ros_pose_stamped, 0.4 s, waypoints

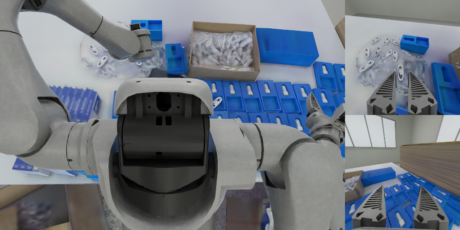R 251 -573 158, 75 -54 -38, -58 -81 0, 119. L 558 136 66, 59 16 -79, 26 -97 -1, 43. Camera -115 -8 810, 44 -1 -90, 0 -100 1
right_pose: {position: {x: 0.2515, y: -0.5730, z: 0.1584}, orientation: {x: 0.789, y: -0.255, z: 0.531, w: 0.172}}
right_gripper: {position: 0.1192}
left_pose: {position: {x: 0.5578, y: 0.1363, z: 0.0657}, orientation: {x: -0.939, y: -0.122, z: -0.319, w: 0.044}}
left_gripper: {position: 0.0426}

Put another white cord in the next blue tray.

right_pose: {position: {x: 0.2516, y: -0.5728, z: 0.1584}, orientation: {x: 0.790, y: -0.254, z: 0.531, w: 0.172}}
left_pose: {position: {x: 0.5766, y: 0.1528, z: 0.0480}, orientation: {x: -0.935, y: -0.147, z: -0.318, w: 0.053}}
left_gripper: {position: 0.0436}
